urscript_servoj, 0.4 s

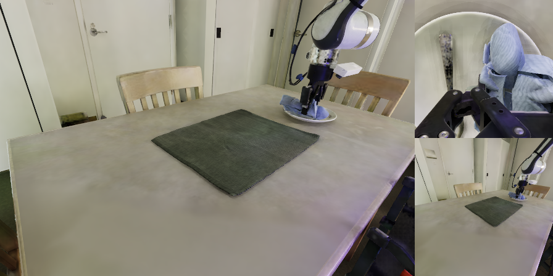R joints -40 36 11 -112 -10 146 -24, 538 -286 43, 0 2 -100, 0 100 2, 62. Camera 190 508 322, 67 -58 -47, -64 -77 4
servoj([-0.6915, 0.6309, 0.1983, -1.9583, -0.1775, 2.5535, -0.4107])
rq_move(76)

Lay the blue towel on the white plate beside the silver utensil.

servoj([-0.6815, 0.6419, 0.1863, -1.9602, -0.1937, 2.5770, -0.4021])
rq_move(171)
